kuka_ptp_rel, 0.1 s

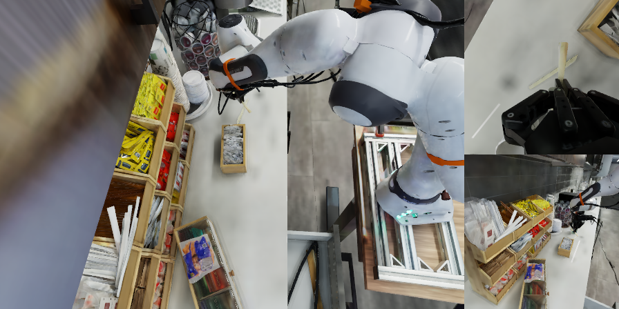R joints 10 33 -42 -108 29 132 1, 551 -305 93, 0 0 -100, 75 66 0, 8. Camera 393 352 932, 17 -44 -88, -98 -14 -12

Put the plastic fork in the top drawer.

PTP_REL {A1 -0.12, A2 0.07, A3 0.10, A4 0.09, A5 0.07, A6 0.01, A7 -0.06}
GRIP(0.0)
